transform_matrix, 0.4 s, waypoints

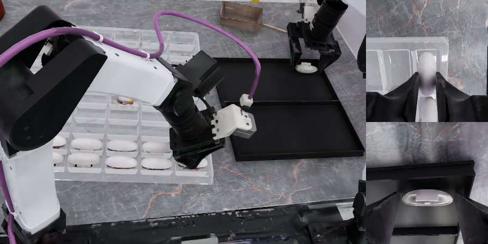R 477 -348 22, 10 0 -99, -6 -100 -1, 76. L 171 9 45, -5 -54 -84, -100 7 1, 22. Camera -266 190 713, 61 -20 -77, -12 -98 16
right matrix: 0.993 -0.062 0.104 0.477 -0.063 -0.998 0.000 -0.348 0.103 -0.007 -0.995 0.022; gripper: 0.076
left matrix: -0.051 -0.997 -0.051 0.171 -0.837 0.070 -0.542 0.009 0.545 0.015 -0.839 0.045; gripper: 0.022

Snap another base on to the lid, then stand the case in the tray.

right matrix: 0.992 -0.065 0.106 0.476 -0.065 -0.998 -0.003 -0.348 0.106 -0.004 -0.994 0.025
left matrix: -0.042 -0.998 -0.049 0.171 -0.837 0.062 -0.543 0.009 0.545 0.018 -0.838 0.041; gripper: 0.038
